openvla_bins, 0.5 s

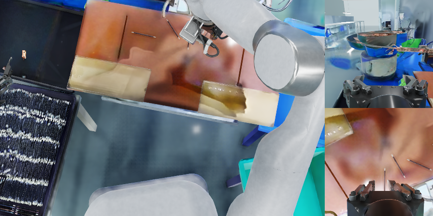R 132 -215 1184, 11 10 99, -82 -56 14, 28. L -439 -131 1050, 11 -86 50, 99 11 -2, 88. Camera 1136, 0 -25 -97

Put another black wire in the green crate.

124 121 131 129 130 130 83 128 128 128 128 128 128 255
